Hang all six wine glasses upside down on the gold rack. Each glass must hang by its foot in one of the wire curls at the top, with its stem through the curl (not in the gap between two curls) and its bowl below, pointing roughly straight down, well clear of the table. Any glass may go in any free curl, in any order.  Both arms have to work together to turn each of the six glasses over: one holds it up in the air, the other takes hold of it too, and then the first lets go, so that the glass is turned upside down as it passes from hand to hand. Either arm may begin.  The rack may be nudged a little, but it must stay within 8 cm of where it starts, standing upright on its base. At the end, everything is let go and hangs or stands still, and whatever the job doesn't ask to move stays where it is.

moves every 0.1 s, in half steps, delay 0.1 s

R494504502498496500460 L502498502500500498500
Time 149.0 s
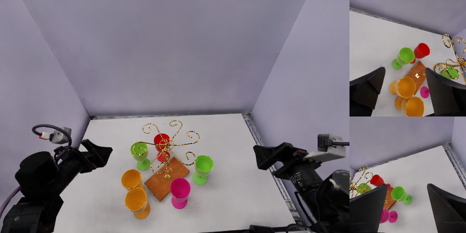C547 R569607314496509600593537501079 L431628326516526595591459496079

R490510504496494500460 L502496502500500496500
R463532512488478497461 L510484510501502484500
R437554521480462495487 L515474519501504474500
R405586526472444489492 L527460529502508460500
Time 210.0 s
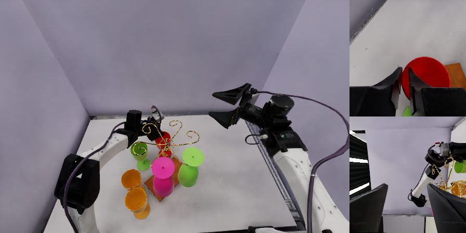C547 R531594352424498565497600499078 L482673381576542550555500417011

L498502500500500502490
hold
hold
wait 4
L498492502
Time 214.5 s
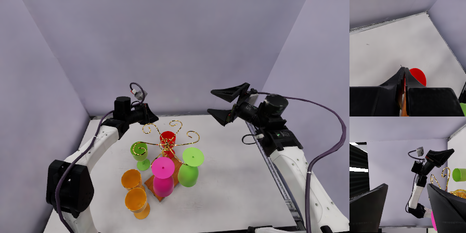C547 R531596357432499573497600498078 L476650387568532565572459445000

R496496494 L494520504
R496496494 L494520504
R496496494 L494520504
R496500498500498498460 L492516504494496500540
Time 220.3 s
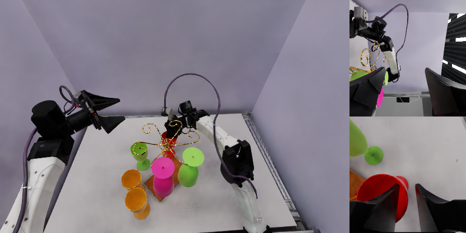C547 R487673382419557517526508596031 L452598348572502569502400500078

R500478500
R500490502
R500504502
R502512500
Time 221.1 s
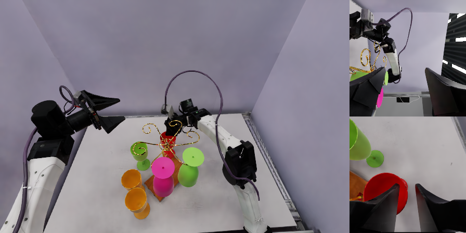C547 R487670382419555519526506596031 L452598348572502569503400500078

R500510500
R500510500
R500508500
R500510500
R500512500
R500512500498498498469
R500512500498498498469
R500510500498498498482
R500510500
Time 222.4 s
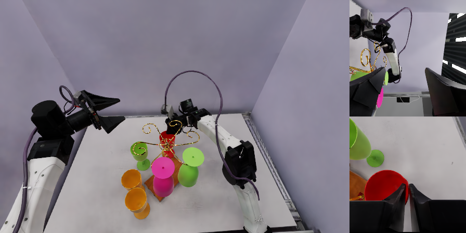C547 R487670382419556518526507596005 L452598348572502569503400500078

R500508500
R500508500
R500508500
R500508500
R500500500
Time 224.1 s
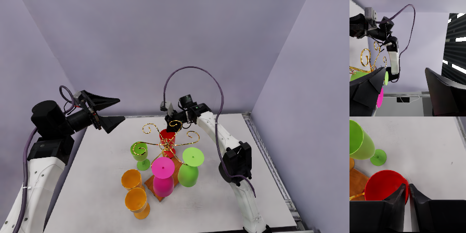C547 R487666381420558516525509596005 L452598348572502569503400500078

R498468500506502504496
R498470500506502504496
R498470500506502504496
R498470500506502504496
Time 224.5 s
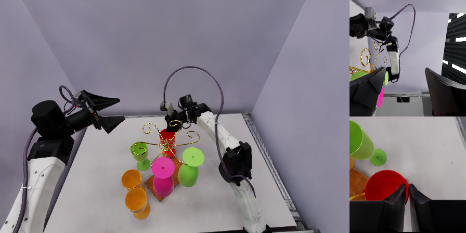C547 R487666382420558516526509596005 L452598348572502569503400500078

R500474500506502504496
R500482498
hold
R500512498
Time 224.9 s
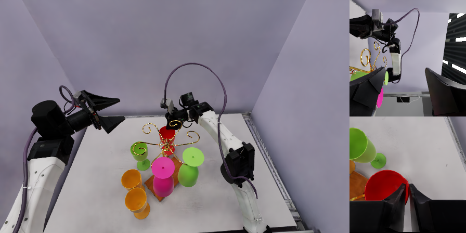C547 R487660382419555519526505596005 L452598348572502569503400500078

R500520500
R500520498
R500516500
R500514500
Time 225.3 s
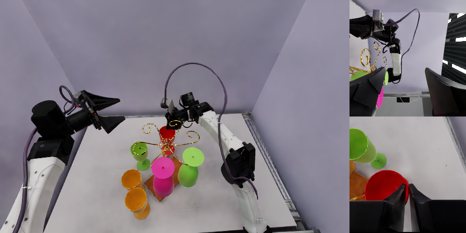C547 R487661381419555519526506596005 L452598348572502569503400500078

R498512500
R498510500
R500510502
R500510502
R500510502
R500510502
R504504506498498502496 L502500502
R506500510500498504496 L504500504498502500500
R517474525505494518496 L511502515496508500500
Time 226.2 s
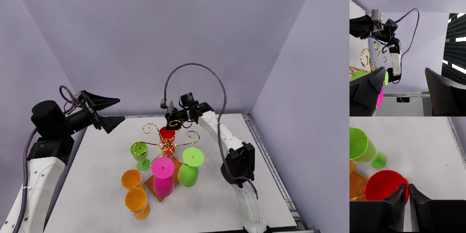C547 R487662382419556519526506596005 L452598348572502569503400500078

R530446537513488531496 L519504525496512500500
R538410542530478541496 L527502533496516500500
R550390546546472544496 L535502532496520500500
R545376532564466537496 L537498528498522500500
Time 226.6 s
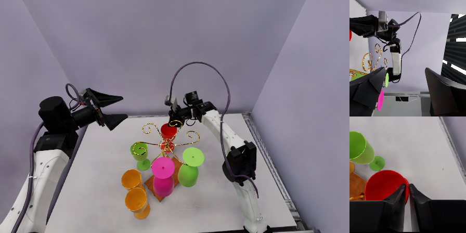C547 R492659388412545518523504597005 L455600354575504566502400504078

R532352511581462532496 L535494524500522500500
R520332495595462524496 L533494521500520500500
R513326483601464518496 L531494519500518500500
R513334479604468513496 L531494517500516500500
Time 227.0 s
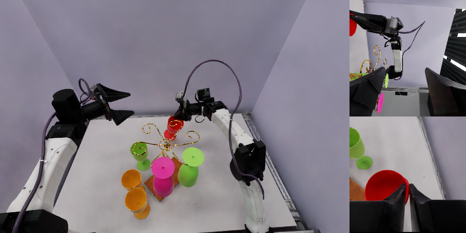C547 R497647392406530518511475596005 L459601359580505559502400505078

R517352479602472508496 L529496517502516500500
R517366475602476502496 L529496517502516500500
R519374473600480500496 L529498519502516500500
R519372467600482498496 L531496521502516500500
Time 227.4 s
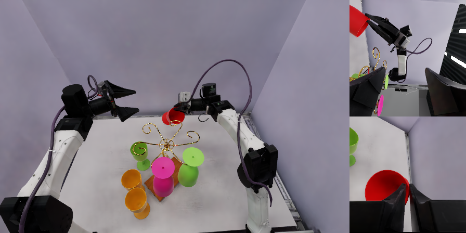C547 R497633389404522518501438578005 L463602364584505554502400506078

R520366459602484498496 L531496521502516498500
R519358441602486500496 L535496524504518498500
R517358427600486500496 L537498528504518498500
R516356403592486502496 L541498534506518498500
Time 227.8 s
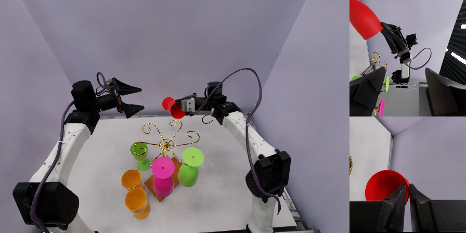C547 R499620383403516520495412548005 L468603369587504549502400505078

R515356385586486504496 L542498536506518498500
R510374362566484507496 L544498536506518498500
R503390346552482508496 L544498536506516496500
R502414358536482510496 L539496530506514496500
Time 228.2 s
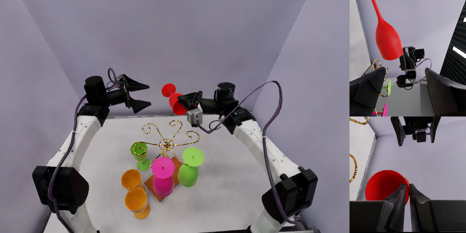C547 R501602363402508517495402517005 L475606378591503542502400501078

R501436376524484507496 L533496523504512496500
R502458418516488507496 L522490511504508498500
R502478452510492504496 L514488503502506498500
R501490476508496502496 L508486494
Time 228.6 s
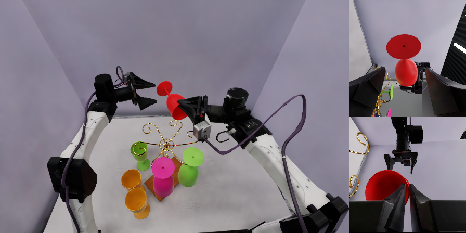C547 R501596351401504512497401510005 L478606381592501539502400499078

R501494488 L504488494
R503490488506498500496 L504492494
R503488488506498502496 L504492494
R503488488506498502496 L504494494
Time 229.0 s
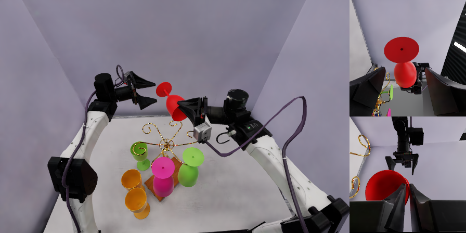C547 R501597351401504512497401510005 L479606381592501539502400499078

R503488488506498502496 L504494494
R503488488506498500496 L504494496
R503488488 L504496496
R502490490
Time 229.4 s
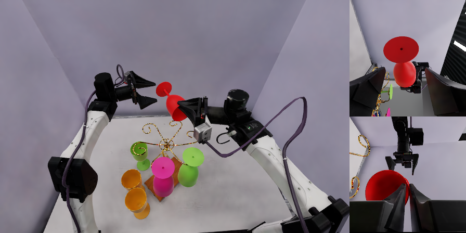C547 R501596350401504512497400509005 L479605380593501538501400499078

R500496494
hold
hold
R500504502
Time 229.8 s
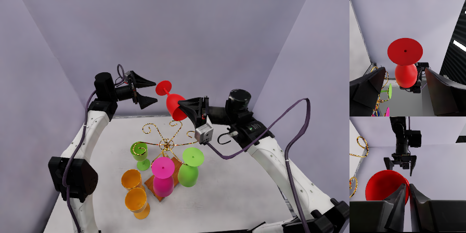C547 R501595349401503511497400507005 L479605380593501537501400499078

R500504502
R500504502
R500504502
hold
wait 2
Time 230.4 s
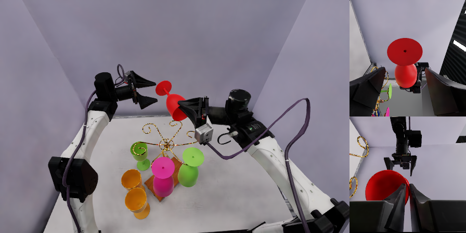C547 R501595349401504511497400507005 L479605380593501537501400499078

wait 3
L500504500
L502504498
L502504498
L502504498
hold
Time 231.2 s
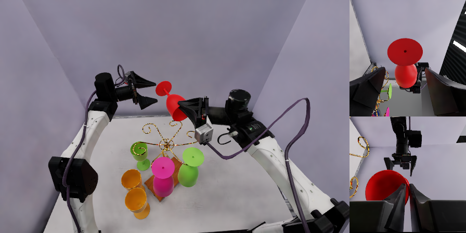C547 R501595349401504511497400507005 L479605380593501537501400500078

hold
hold
L500494496
L500492496
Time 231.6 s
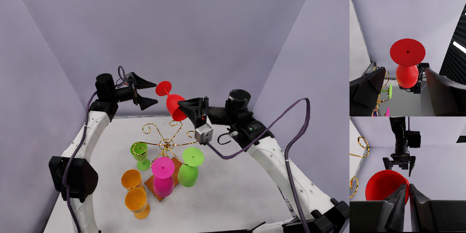C547 R501595349401504511497400507005 L480607380593502537501400501078

L500490496
L500490496
L498492496
L500492494
L500492494
L500492496
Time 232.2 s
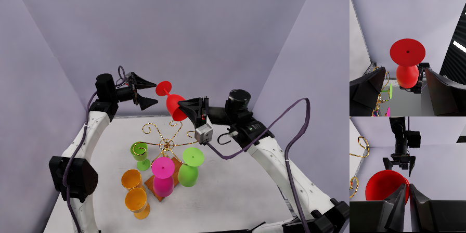C547 R501595349401504511497400507005 L480606380593501537501400501078

L500492496
L498492496
L500494496
L500496498
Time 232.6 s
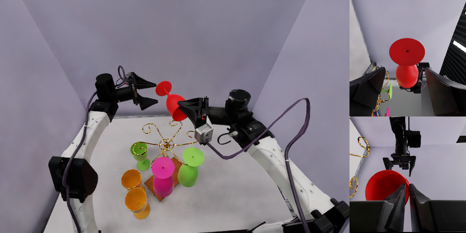C547 R501595349401504511497400507005 L480606380593501537501400500078

hold
hold
hold
hold
L500500502
L500496502
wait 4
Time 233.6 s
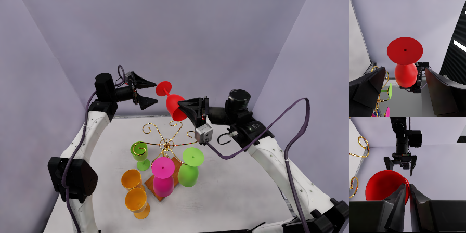C547 R501595349401504511497400507005 L480605379593501537501400499078

hold
L500504502
L500508504
L502510504
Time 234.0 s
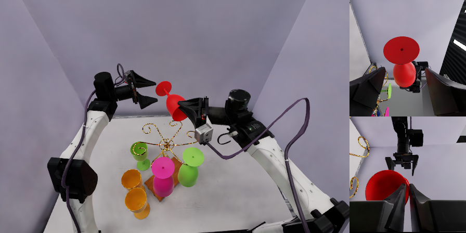C547 R501595349401504511497400507005 L479604379593500537501400499078

L500508504
L500508504
L500508504
L500506504
L502506504
L500510504
L498512504
L498512504
L498512504
L498512504
L498512504
L498512504
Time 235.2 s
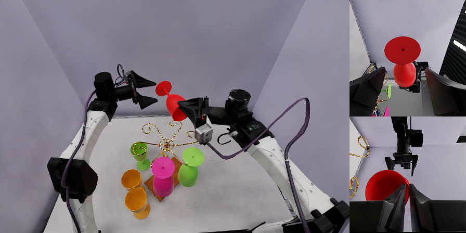C547 R501595349401504511497400507005 L479604379593501537501400500078

L500508502
hold
hold
hold
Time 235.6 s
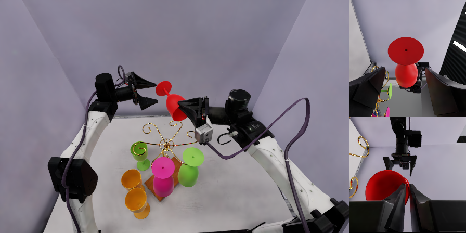C547 R501595349401504511497400507005 L480605379593501537501400500078

hold
R496500498
R494500496500498500496
R483500485500494500496
R471500475500490500496
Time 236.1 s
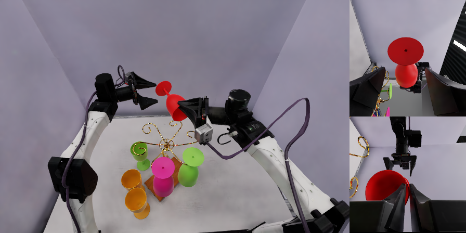C547 R501595349401504511497400507005 L480605379593501537501400499078

R464500464500486500496
R462500462500486500496
R469500471500488500496
R477500477500492500496
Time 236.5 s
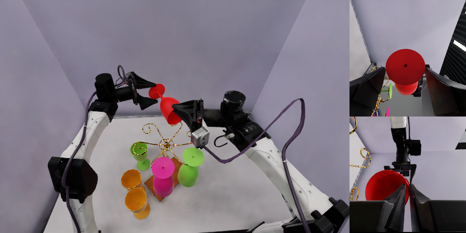C547 R495595344400504504496400507005 L480605379593501537501400500078

R487500485
R492500490
R496500494
R498500496
